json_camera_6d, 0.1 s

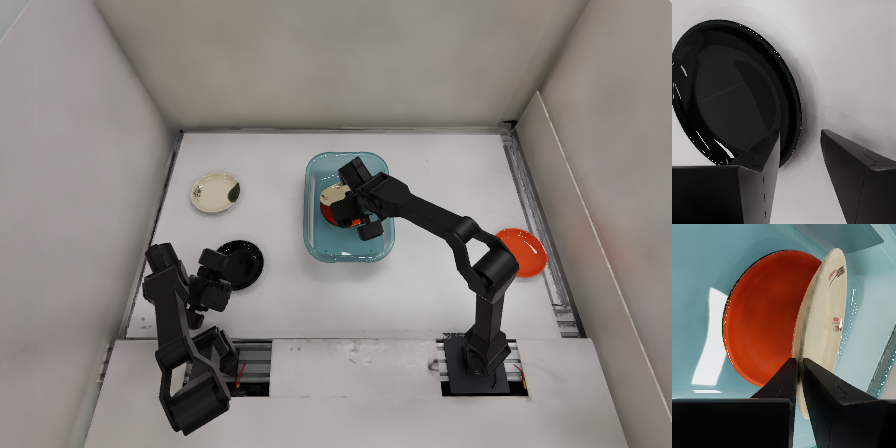R 51 -54 991, -19 -1 98, -32 -95 -7, 3. L -310 163 939, 15 14 98, -37 93 -8, 27. Camera 948, 0 -49 -87
{"right": {"position": [0.051, -0.054, 0.991], "rotation": [-0.929, 0.325, -0.178, -0.317, -0.946, -0.072], "gripper": 0.003}, "left": {"position": [-0.310, 0.163, 0.939], "rotation": [0.919, 0.346, -0.191, -0.365, 0.928, -0.075], "gripper": 0.027}}

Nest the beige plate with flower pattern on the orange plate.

{"right": {"position": [0.054, -0.039, 1.002], "rotation": [-0.929, 0.320, -0.186, -0.329, -0.944, 0.016], "gripper": 0.000}, "left": {"position": [-0.308, 0.165, 0.952], "rotation": [0.920, 0.342, -0.193, -0.362, 0.929, -0.082], "gripper": 0.027}}
